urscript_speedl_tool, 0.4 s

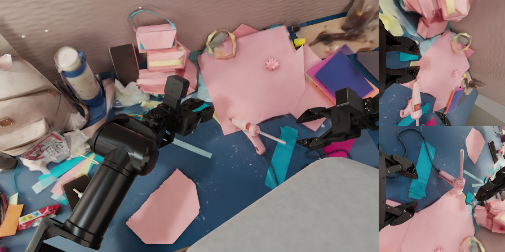R 320 829 303, -60 79 9, 14 0 99, 57. L 51 814 382, 56 60 57, 80 -20 -57, 28. Camera 873, 0 93 36, 100 0 0

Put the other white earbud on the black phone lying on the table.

speedl(in_tool([0.000, 0.000, 0.000, 0.00, 0.00, 0.00]), a=5) # right
rq_move(95) # right
speedl(in_tool([-0.018, -0.087, 0.004, -0.17, -0.40, 0.63]), a=5) # left
rq_move(177) # left
